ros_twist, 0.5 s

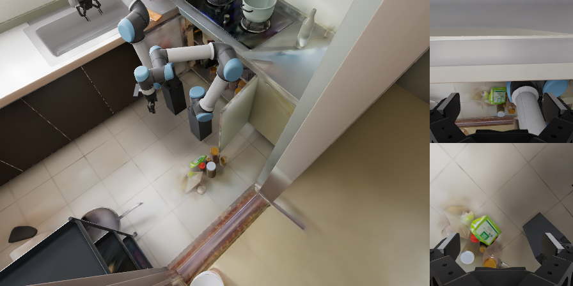R -333 -192 298, 1 -1 -100, 68 74 -1, 85. L -263 510 491, 7 -42 -90, 100 1 7, 85. Camera -623 -1073 1486, 30 33 -89, 75 -66 0

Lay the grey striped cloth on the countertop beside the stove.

right_twist: {linear: {x: 0.000, y: 0.000, z: 0.000}, angular: {x: 0.00, y: 0.00, z: 0.00}}
right_gripper: {position: 0.085}
left_twist: {linear: {x: 0.018, y: 0.018, z: 0.006}, angular: {x: -0.03, y: -0.01, z: -0.06}}
left_gripper: {position: 0.085}
